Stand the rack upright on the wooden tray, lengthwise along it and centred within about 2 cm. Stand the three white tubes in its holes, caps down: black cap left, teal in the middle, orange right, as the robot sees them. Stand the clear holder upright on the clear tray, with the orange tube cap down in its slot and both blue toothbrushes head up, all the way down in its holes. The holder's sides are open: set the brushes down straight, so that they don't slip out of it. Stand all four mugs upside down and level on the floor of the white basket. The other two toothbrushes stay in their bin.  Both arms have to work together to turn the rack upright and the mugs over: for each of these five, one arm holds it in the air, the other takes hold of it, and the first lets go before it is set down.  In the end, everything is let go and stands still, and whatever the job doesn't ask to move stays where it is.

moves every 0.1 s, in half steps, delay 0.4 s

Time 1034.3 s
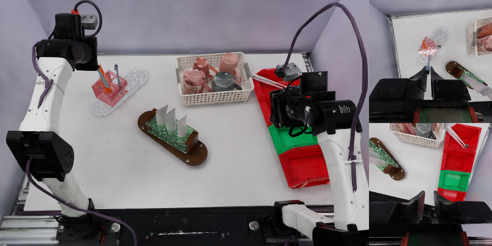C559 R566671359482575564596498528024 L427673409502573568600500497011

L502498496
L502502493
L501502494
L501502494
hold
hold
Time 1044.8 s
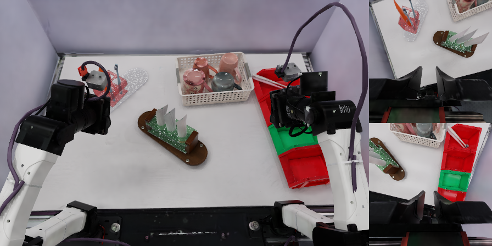C559 R566671359482575564596498528024 L442672356517570570597500476042

L501496504
L501498504
L501498504
L500498503
hold
hold
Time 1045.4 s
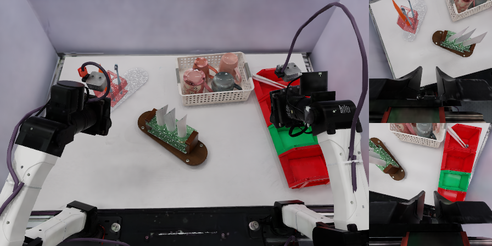C559 R566671359482575564596498528024 L442672356518569570597499476042

hold
hold
hold
hold
hold
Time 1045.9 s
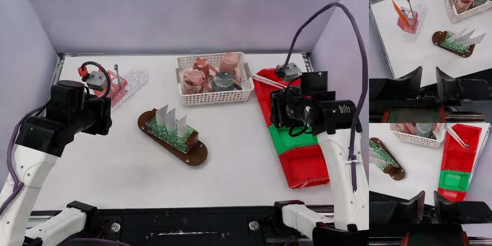C559 R566671359482575564596498528024 L442672356518569570597499476042

hold
hold
hold
hold
hold
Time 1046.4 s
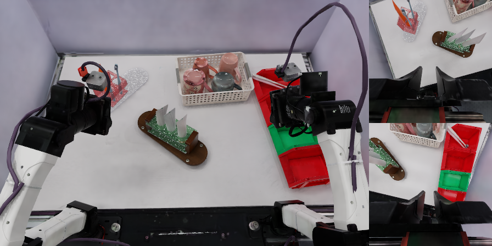C559 R566671359482575564596498528024 L442672356518569570597499476042

hold
hold
hold
hold
hold
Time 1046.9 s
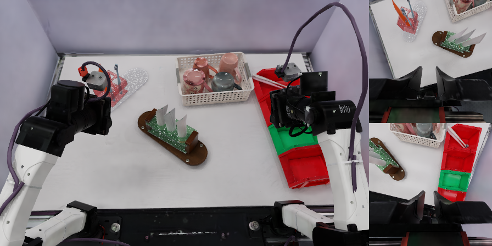C559 R566671359482575564596498528024 L442672356518569570597499476042

done
